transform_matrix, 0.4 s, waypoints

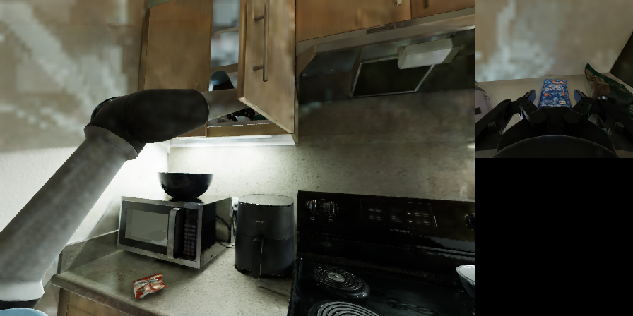R 854 40 690, 90 -10 -42, -10 -99 0, 85. Camera -92 -301 420, 93 37 7, 37 -93 4
matrix: 0.416 -0.104 0.903 0.854 -0.039 -0.995 -0.096 0.040 0.908 0.005 -0.418 0.690; gripper: 0.085

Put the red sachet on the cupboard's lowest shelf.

matrix: 0.409 -0.104 0.907 0.682 -0.038 -0.995 -0.096 0.058 0.912 0.005 -0.411 0.700
